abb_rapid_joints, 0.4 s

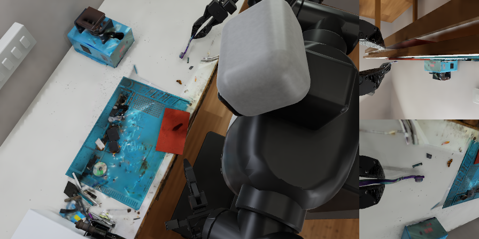R joints -3 -47 -13 -44 11 -64 66, 366 -468 41, 46 59 -66, 85 -7 52, 10. L joints 37 24 -17 -92 79 19 -48, 186 44 2, 65 -76 0, 0 0 100, 35. Camera 125 238 959, 15 -33 -93, -92 -40 0
T_ROB_R: MoveAbsJ [-2.8,-47.1,-12.7,-43.5,10.8,-64.4,65.6], vmax, fine, tool0;
T_ROB_R: g_MoveTo 9.8;
T_ROB_L: MoveAbsJ [36.7,23.8,-17.0,-91.8,79.1,18.7,-47.5], vmax, fine, tool0;
T_ROB_L: g_MoveTo 34.9;

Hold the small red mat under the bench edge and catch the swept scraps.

T_ROB_R: MoveAbsJ [-2.7,-47.1,-12.8,-43.7,10.7,-64.3,65.6], vmax, fine, tool0;
T_ROB_R: g_MoveTo 0.0;
T_ROB_L: MoveAbsJ [34.8,22.6,-17.9,-91.8,79.1,18.9,-45.6], vmax, fine, tool0;
T_ROB_L: g_MoveTo 36.0;
